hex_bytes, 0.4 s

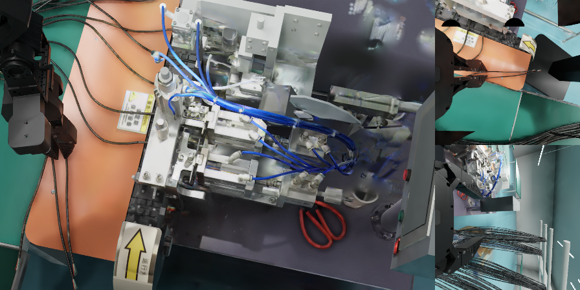R 295 891 -31, 33 25 91, 94 0 -33, 108. L -250 1095 315, 8 97 -24, -99 6 -9, 10. Camera 1114, 0 96 28, 100 0 0

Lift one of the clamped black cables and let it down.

8008008008008008000008407B8766806801806E6C
